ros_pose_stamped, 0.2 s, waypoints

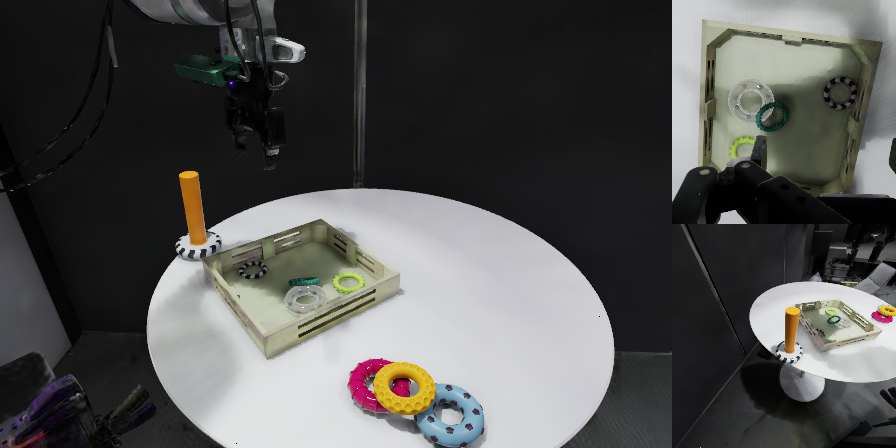R 577 137 274, -7 -2 -100, 4 100 -2, 87. Camera 183 -475 548, 61 63 -49, 72 -70 -1
pose: {position: {x: 0.5770, y: 0.1374, z: 0.2740}, orientation: {x: -0.020, y: -0.999, z: 0.009, w: 0.033}}
gripper: {position: 0.0875}

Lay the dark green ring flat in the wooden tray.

pose: {position: {x: 0.6034, y: 0.1341, z: 0.2741}, orientation: {x: -0.042, y: -0.998, z: 0.005, w: 0.041}}
